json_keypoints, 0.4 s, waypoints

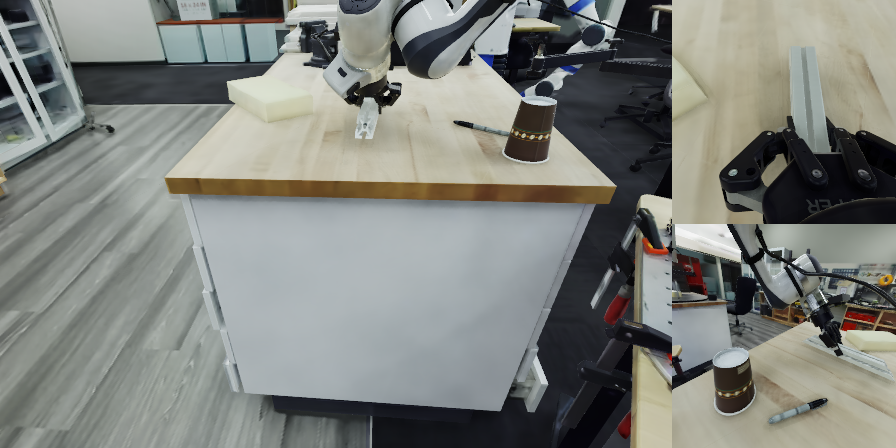R 718 -157 41, 29 -63 -72, -91 -40 -1, 38. Camera 276 635 332, 47 -67 -57, -83 -56 -2
{"arm": {"points": [684.1, -81.5, 128.0, 745.1, -145.2, 41.6, 691.7, -168.8, 41.0]}}

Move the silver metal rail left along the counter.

{"arm": {"points": [662.1, -49.6, 113.3, 702.7, -124.6, 28.3, 684.0, -132.1, 28.4]}}
